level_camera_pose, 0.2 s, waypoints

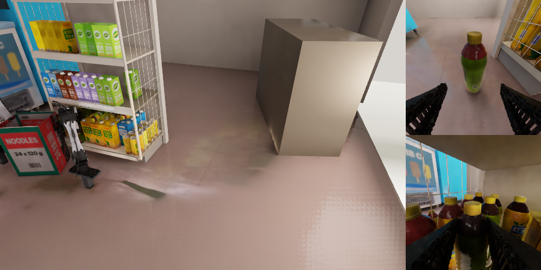R -1016 857 1726, -24 -16 96, 97 -1 24, 49. L -1378 1005 1827, 51 38 77, 83 0 -55, 94. Camera 1074, 0 53 85, 100 0 0
R246714682476484596597499524049 L156751707551538577583500445094

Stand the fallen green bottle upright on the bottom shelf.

R246709669483481597598499518049
